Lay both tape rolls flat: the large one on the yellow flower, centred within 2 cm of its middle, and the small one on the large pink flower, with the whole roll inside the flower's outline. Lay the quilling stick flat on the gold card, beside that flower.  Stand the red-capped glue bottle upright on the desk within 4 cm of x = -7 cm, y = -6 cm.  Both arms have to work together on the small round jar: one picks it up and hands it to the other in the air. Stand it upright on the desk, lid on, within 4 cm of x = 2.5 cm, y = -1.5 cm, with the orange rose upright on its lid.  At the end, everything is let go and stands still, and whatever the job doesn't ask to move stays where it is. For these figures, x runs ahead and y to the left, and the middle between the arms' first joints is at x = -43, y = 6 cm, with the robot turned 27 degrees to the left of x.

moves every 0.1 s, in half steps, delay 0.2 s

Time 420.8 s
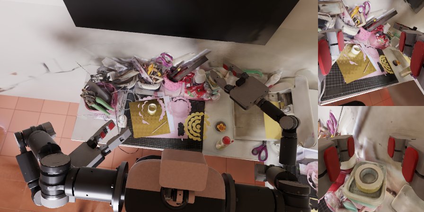C571 R585768396445531577581498558072e643765264 L463766319564524573571445456106e373735298

hold
hold
hold
hold
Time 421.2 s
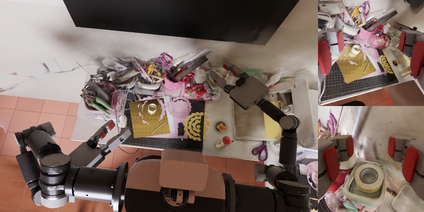C571 R585768396445531577581498558072e643765264 L463766319564524573571445456106e373735298

hold
hold
hold
hold
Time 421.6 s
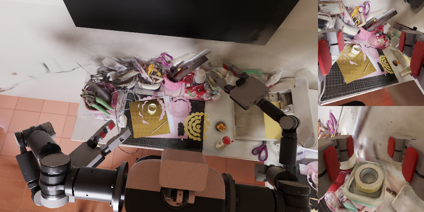C571 R585768396445531577581498558070e643765264 L463766319564524573571445456106e373735298

hold
hold
hold
hold
